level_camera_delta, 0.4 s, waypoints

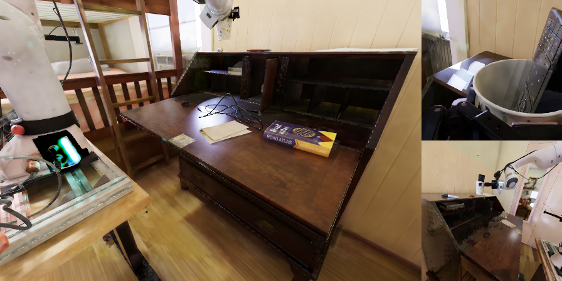R 65 -119 987, 14 15 98, 99 -2 -14, 82. Camera 273, -1 48 88, 100 2 0

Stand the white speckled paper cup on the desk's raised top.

R545503568500516503499
